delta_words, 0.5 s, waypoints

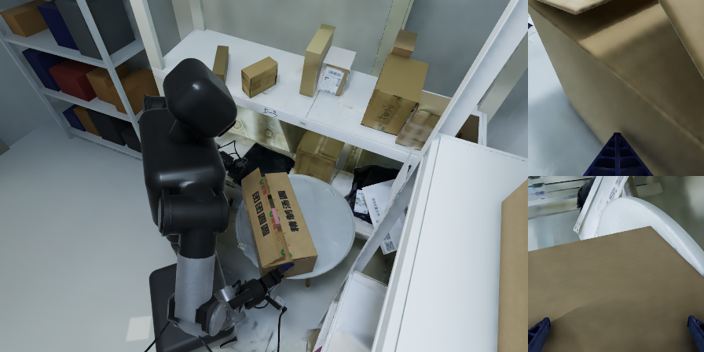R 94 1131 454, 78 34 52, -35 93 -9, 103. L -44 1110 898, 83 41 -37, -43 5 -90, 0. Camera 1228, 0 76 65, 100 0 0

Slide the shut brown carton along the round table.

R left 9 up 15 away 21 tipaway 2 ccw 2 L right 4 up 20 near 23 tipnear 2 cw 2 tipright 2
